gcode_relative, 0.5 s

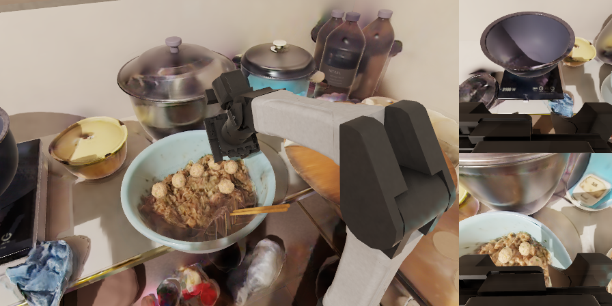R 413 -285 122, 61 -6 -79, -9 -100 0, 58. L 329 300 214, 72 0 -69, 0 -100 -1, 73. Camera -43 -72 596, 68 -31 -67, -42 -91 0

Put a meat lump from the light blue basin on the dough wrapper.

T1 G91 G1 X2.5 Y0.1 Z-14.0 A0.0 B-0.2 C0.0 S58.3
T2 G91 G1 X0.0 Y0.0 Z0.0 A0.0 B0.0 C0.0 S73.0
